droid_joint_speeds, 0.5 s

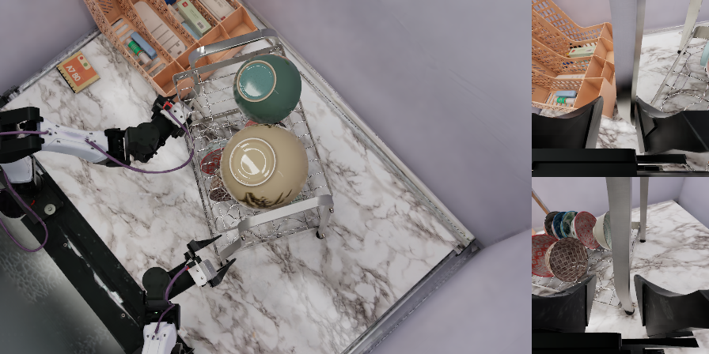R joints 51 63 10 45 59 14, 271 -185 143, 99 -14 -9, -15 -98 -13, 59. L joints -33 102 48 40 -47 5, 437 170 136, 95 25 -17, 19 -94 -28, 50. Camera 222 -401 1592, 16 19 -97, 75 -66 0

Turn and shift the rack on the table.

[0.12, -0.79, 0.05, -0.69, 0.14, -0.15, 0.30, 0.08, -0.08, -0.20, 0.22, 0.37, 0.01, 0.41]
